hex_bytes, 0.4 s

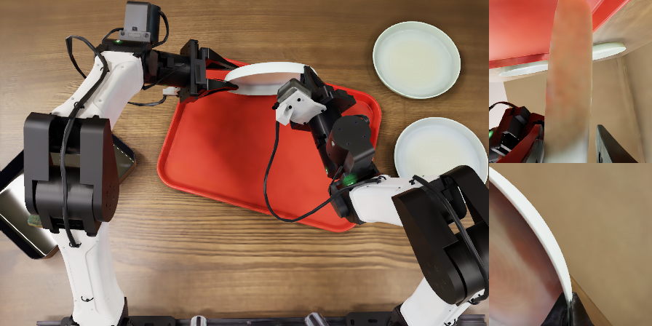R 112 742 410, -26 7 96, 62 -76 22, 3. L -23 779 421, 91 41 9, -1 -19 98, 32. Camera 901, 0 95 31, 100 0 0

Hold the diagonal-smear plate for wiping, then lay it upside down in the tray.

8008008007FD809804FFF7F3803804800800800CFE
